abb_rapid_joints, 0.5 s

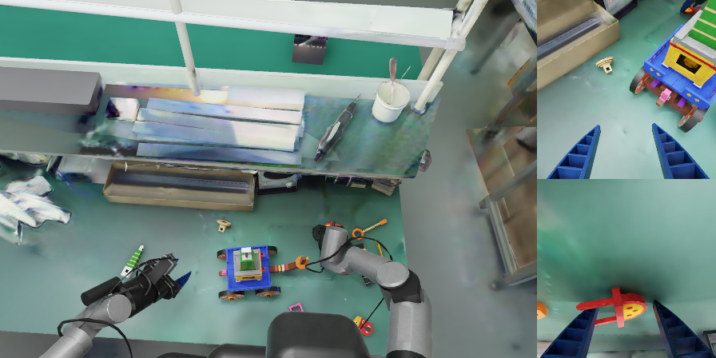R joints -70 -30 98 -58 139 -41 0, 535 -175 17, 49 -9 -87, 17 99 -1, 58. L joints 39 84 5 -121 117 16 152, 314 316 198, 58 -47 -66, -63 -78 0, 55. Camera 57 56 1356, 45 1 -89, 6 -100 2
T_ROB_R: MoveAbsJ [-70.0,-29.8,98.4,-57.6,138.9,-40.6,0.4], vmax, fine, tool0;
T_ROB_R: g_MoveTo 58.1;
T_ROB_L: MoveAbsJ [38.9,83.7,4.9,-120.9,117.0,15.5,151.8], vmax, fine, tool0;
T_ROB_L: g_MoveTo 54.5;

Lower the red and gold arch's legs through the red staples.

T_ROB_R: MoveAbsJ [-70.0,-29.6,98.4,-57.6,138.7,-40.6,0.4], vmax, fine, tool0;
T_ROB_R: g_MoveTo 19.3;
T_ROB_L: g_MoveTo 54.7;
